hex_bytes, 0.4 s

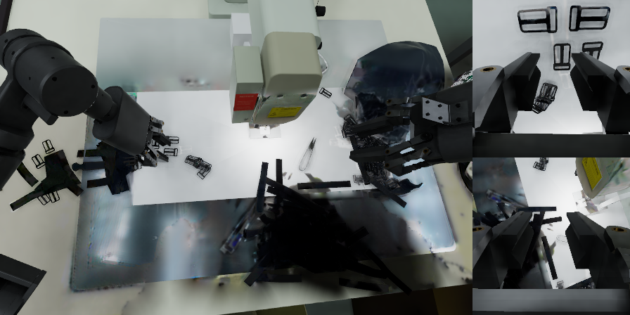R 235 365 139, -46 88 10, 21 0 98, 32. L -120 601 194, 29 96 -2, 7 0 100, 29. Camera 640, 9 95 29, 100 -9 0

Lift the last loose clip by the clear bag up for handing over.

8008008008008008009406595B369287B68C96B899
